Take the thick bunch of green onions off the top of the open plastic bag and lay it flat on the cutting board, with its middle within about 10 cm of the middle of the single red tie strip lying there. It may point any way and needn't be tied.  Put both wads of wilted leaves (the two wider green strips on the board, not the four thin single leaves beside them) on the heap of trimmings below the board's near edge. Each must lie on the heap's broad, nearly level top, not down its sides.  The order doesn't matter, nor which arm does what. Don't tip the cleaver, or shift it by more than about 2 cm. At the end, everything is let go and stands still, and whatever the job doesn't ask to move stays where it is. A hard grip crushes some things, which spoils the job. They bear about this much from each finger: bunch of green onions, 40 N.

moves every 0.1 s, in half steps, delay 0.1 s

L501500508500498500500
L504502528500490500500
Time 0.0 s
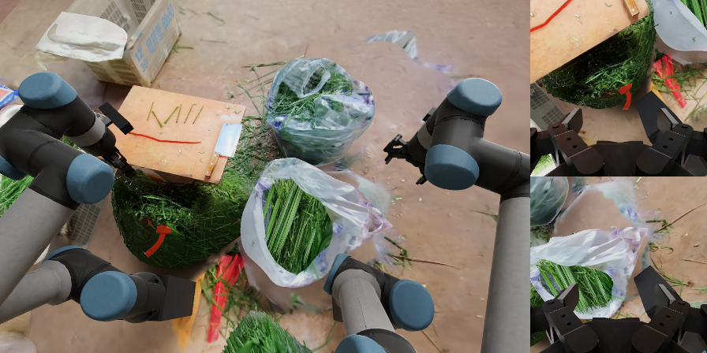C566 R593669331501600498574498432085 L402668338501600498573498432085

L509506562500478500500
L513512600500462500500
L515524644500446500500
L512540684500432500500
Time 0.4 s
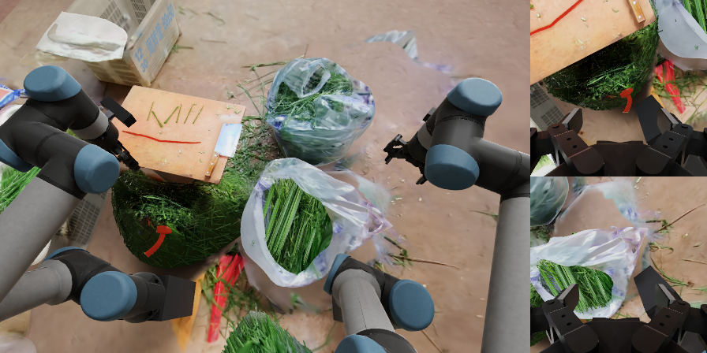C566 R593669331501600498574498432085 L403669346501600499580498440085

L504564721500420503500
L494590748500410503500
L489580697500428503500
L475604709500424500500
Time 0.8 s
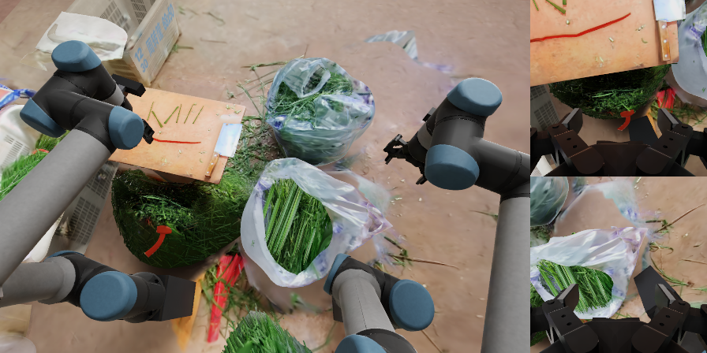C566 R593669331501600498574498432085 L404675368501600499594499465085

L459632717500420500500
L463612672500436500500
L449642687500428500500
L435668689499424502500
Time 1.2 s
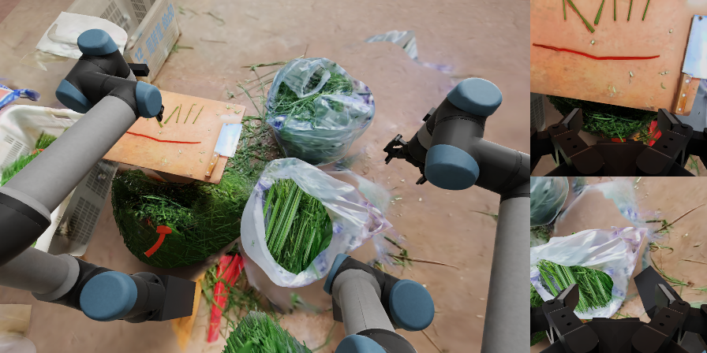C566 R593669331501600498574498432085 L400689395501600499600499498085

L444638648499438502500
L430662653499434502500
L421678646502432501500
L412692641502430501500
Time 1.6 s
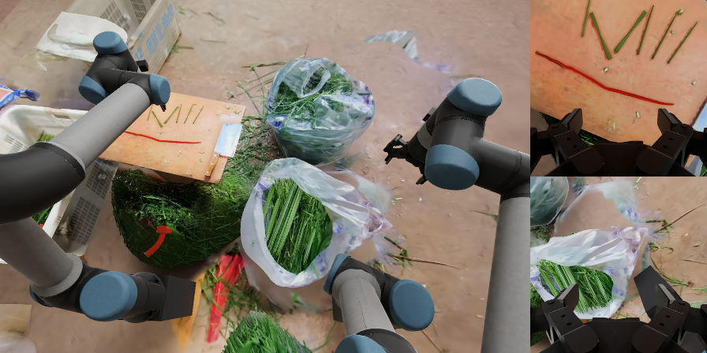C566 R593669331501600498574498432085 L394705413500600499597500523085

L428656606502446501500
L428648589500450500500
L437628570500458500500
L449604552500466500500
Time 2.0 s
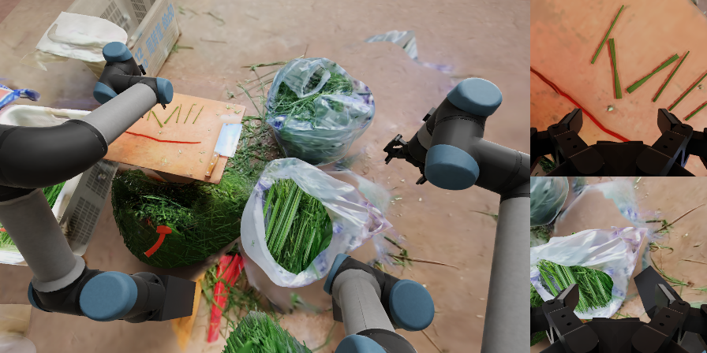C566 R593669331501600498574498432085 L385725427500600500589500546085

L464574535499476502500
L476548519499486502500
L486528509499492502500
L492516504
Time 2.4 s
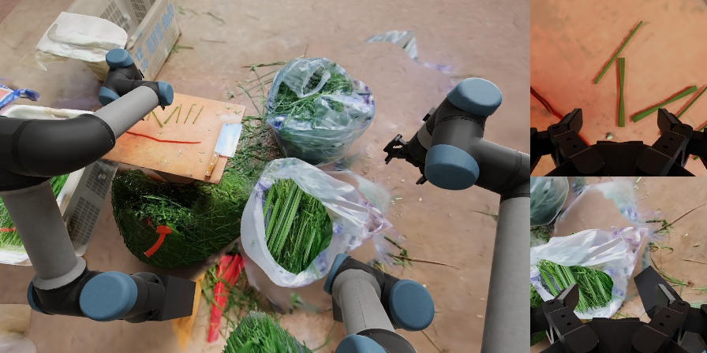C566 R593669331501600498574498432085 L381734432500600500583500556085

L494510501
L496506499
L496504499
hold
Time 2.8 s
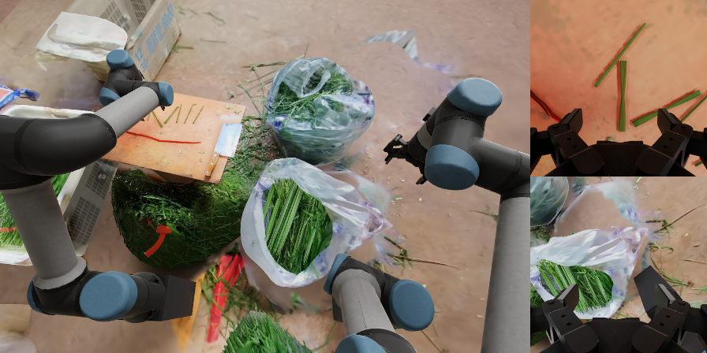C566 R593669331501600498574498432085 L380736433500600500582500557085

hold
hold
hold
hold
L503500500500502500460
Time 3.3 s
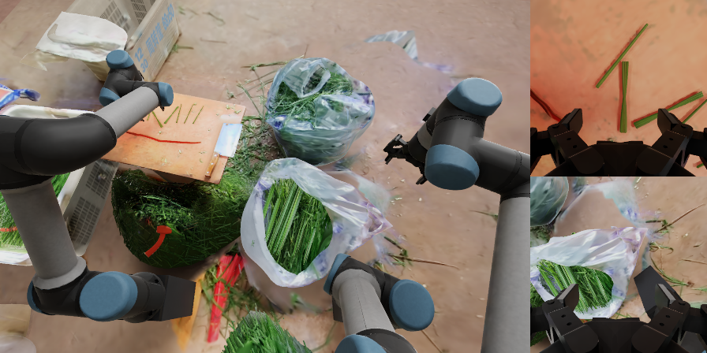C566 R593669331501600498574498432085 L380736433499600500582501557085

L503502500500502500460
L503504500498502499460
L503506500
L504508501500502497460
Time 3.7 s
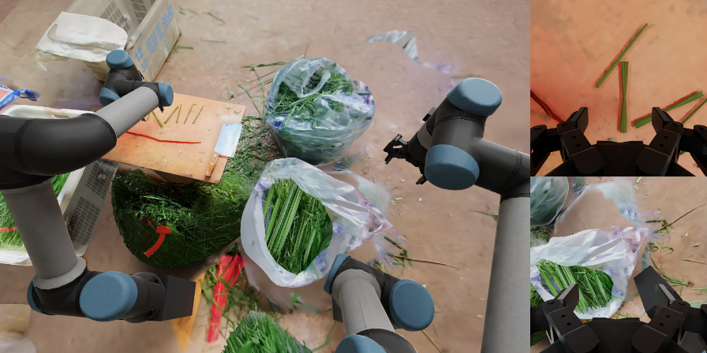C566 R593669331501600498574498432085 L380736433499600500583501556065

L504510501501500498469
L504510501501500498481
L503510500500500500481
L503510500500500500491
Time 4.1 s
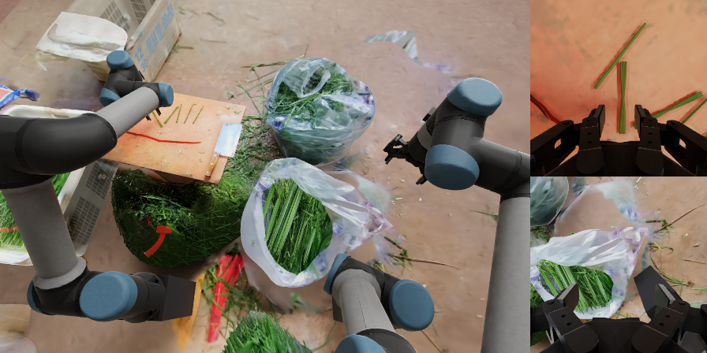C566 R593669331501600498574498432085 L380737433500600500583500556031

L503512500
L503512500
L504512498
L504512498498502499500
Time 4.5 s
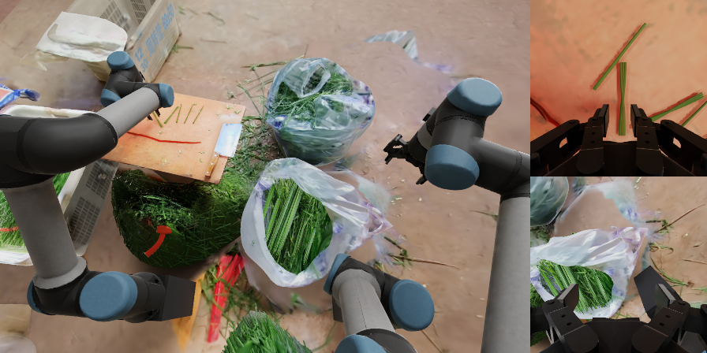C566 R593669331501600498574498432085 L380738433500600500583500556026

L504512498
L504512498
L506512499
L504510501
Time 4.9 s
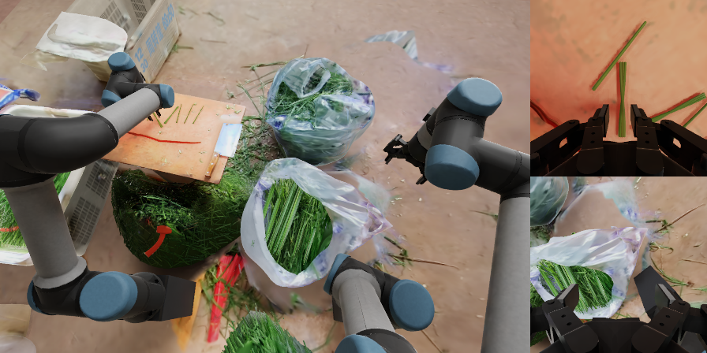C566 R593669331501600498574498432085 L380739433500600500583500556026

L504510501
L504510501
L504508501
L506508502
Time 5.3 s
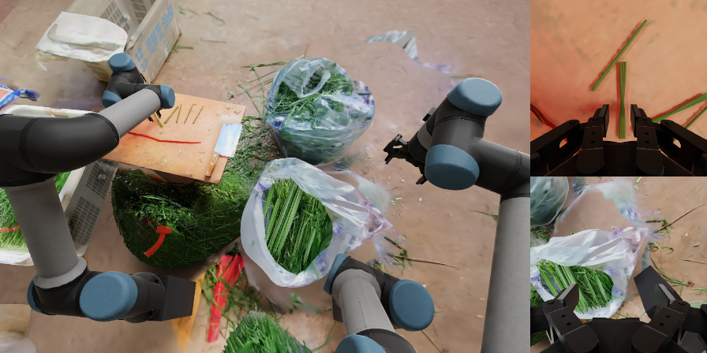C566 R593669331501600498574498432085 L380740433500600500583500556026

L506510502500502500500
L507510500
L507510500
L507508500
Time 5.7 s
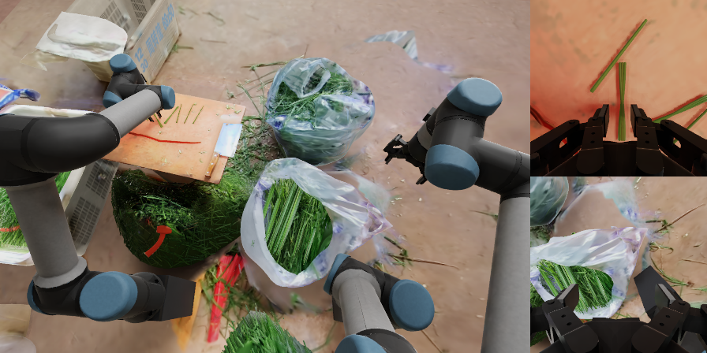C566 R593669331501600498574498432085 L380741433500600500583500555026

L506510499
L506510499
L506512499
L504512498
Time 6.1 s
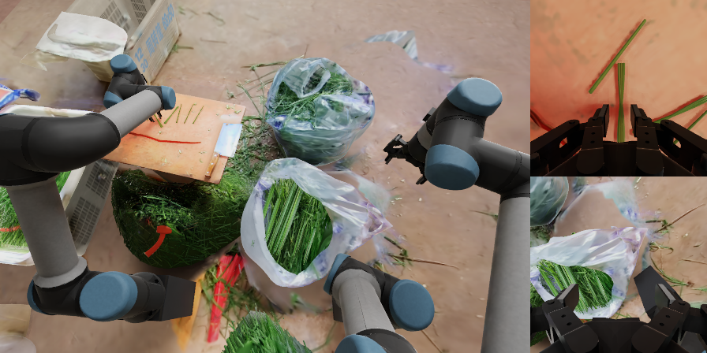C566 R593669331501600498574498432085 L380742434500600500583500555026

L504512498
L505512496
L505512496
L505512496
